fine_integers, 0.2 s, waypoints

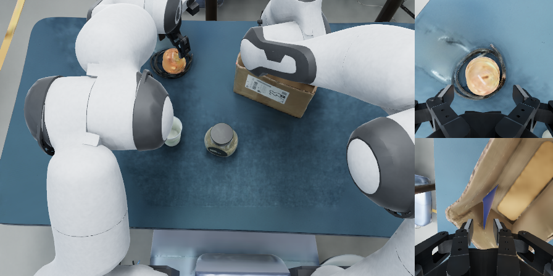R 643 -81 177, 28 11 -95, -95 -11 -29, 30. L 696 181 97, -1 0 -100, -72 -70 0, 85. Camera 20 60 1041, 37 1 -93, 0 -100 -1
64279,-8075,17731,-21449,18940,-1957,2972,69619,18065,9743,-28946,12203,102,8492

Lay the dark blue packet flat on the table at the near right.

65279,-7810,11537,-21524,18869,-1947,3012,69616,18298,6731,-28899,12377,70,8492
